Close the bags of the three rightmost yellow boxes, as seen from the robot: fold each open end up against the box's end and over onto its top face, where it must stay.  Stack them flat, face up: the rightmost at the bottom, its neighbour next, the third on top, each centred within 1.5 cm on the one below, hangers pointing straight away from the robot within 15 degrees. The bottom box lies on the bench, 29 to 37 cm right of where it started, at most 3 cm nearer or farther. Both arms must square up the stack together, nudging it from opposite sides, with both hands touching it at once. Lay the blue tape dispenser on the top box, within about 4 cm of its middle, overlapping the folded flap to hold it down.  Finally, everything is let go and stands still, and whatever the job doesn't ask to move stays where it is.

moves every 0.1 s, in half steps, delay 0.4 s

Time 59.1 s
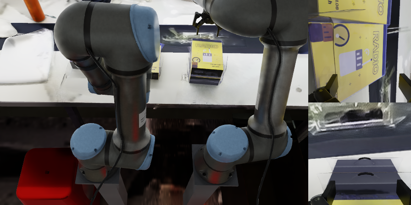C559 R560725479497597474599500489088 L491728454506570571506429570088

L492494486
L493490488
L493490488
L494492490
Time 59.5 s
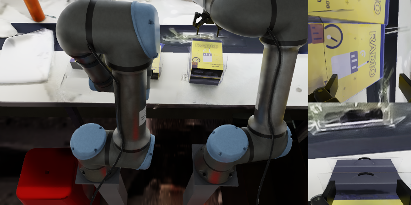C559 R560725479497597474599500489088 L491728457506571571507429570088

L495492491
L495494491
L495492491
L495494491
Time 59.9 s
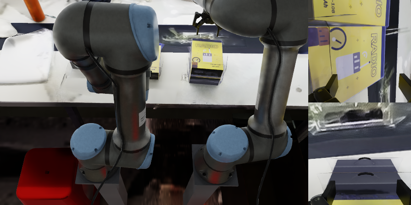C559 R560725479497597474599500489088 L489727455506571570507429570088

L496494493
L496496493
L496494493
L497496495
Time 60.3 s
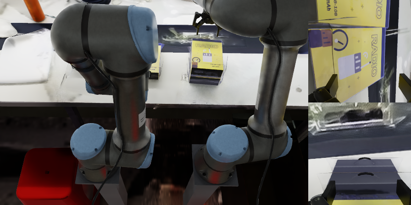C559 R560725479497597474599500489088 L489726453506571570507429570088

L497496495
L497496495
L497496495
L497496495
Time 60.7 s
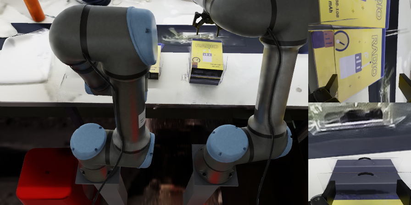C559 R560725479497597474599500489088 L488725452506571570507429570088

L497496495
L497494495
L497496495
L497496495
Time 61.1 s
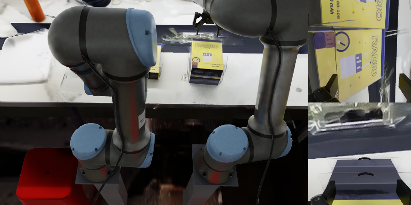C559 R560725479497597474599500489088 L488725451506571570507429570088

L497496495
L498494497
L498498497
hold
